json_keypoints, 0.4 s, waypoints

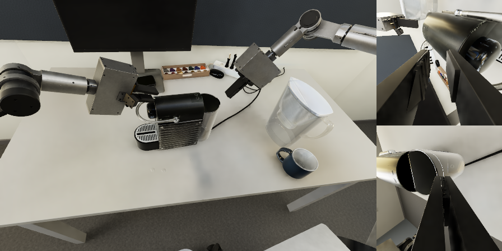R 620 -367 230, 5 56 -83, -9 -82 -57, 0. L 633 -85 263, 19 -86 -47, -5 47 -88, 20. Base. Head -20 52. Camera 213 -19 639, 57 -28 -77, -33 -94 10
{"right": {"points": [613.7, -434.3, 329.0, 620.5, -358.5, 235.6, 618.8, -374.9, 224.3]}, "left": {"points": [610.9, 18.0, 319.3, 632.4, -75.9, 245.0, 634.2, -94.9, 280.4]}, "base": [0.0, 0.0, 0.000], "head": [-0.347, 0.906]}

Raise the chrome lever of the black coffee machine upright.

{"right": {"points": [624.0, -337.1, 366.3, 630.9, -260.9, 273.2, 629.3, -277.4, 261.8]}, "left": {"points": [623.4, 96.0, 286.4, 644.0, -1.8, 215.8, 641.7, -21.8, 258.7]}, "base": [0.0, 0.0, 0.002], "head": [-0.346, 0.905]}
